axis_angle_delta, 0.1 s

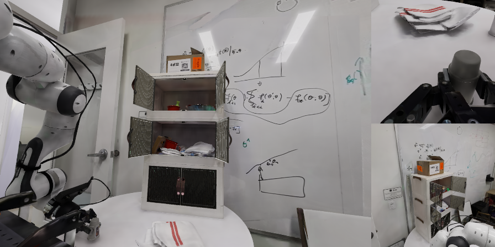R 442 155 47, 26 -91 -34, -96 -27 -2, 35. Camera 4 -448 415, 90 43 10, 43 -90 3

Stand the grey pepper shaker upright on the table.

position: -0.2 -0.3 -1.2; rotation: -0.08 0.99 0.15 1.2; gripper: 7.2
